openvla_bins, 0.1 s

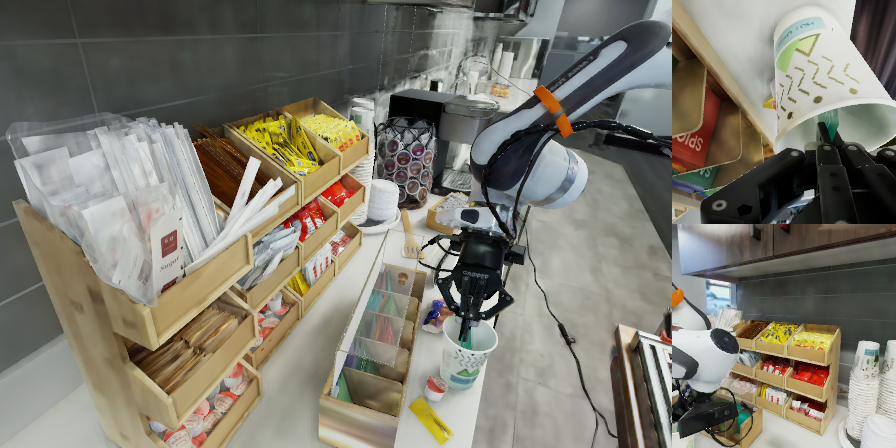R 213 183 629, -27 96 -11, 83 17 -54, 1. Camera 559, 5 -88 -48

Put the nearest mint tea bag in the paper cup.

128 128 128 128 128 128 0
